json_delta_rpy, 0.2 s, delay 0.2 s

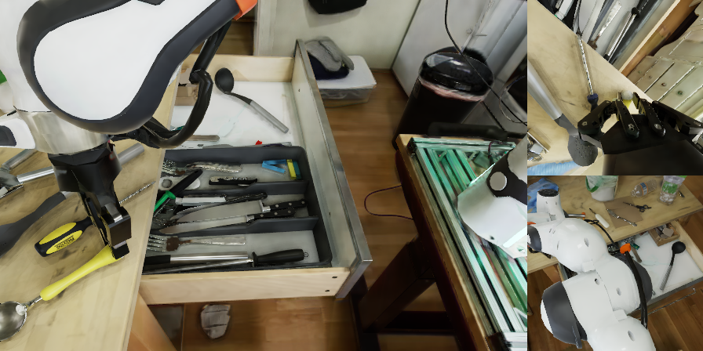R 694 146 245, -6 28 -96, -69 68 24, 26. Camera 501 367 666, -4 -65 -76, -100 -1 6

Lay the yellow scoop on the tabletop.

{"arm": {"position": {"x": 0.0, "y": 0.6, "z": -0.7}, "rotation": {"roll": -0.1, "pitch": 0.2, "yaw": 0.1}, "grip": 0.48}}
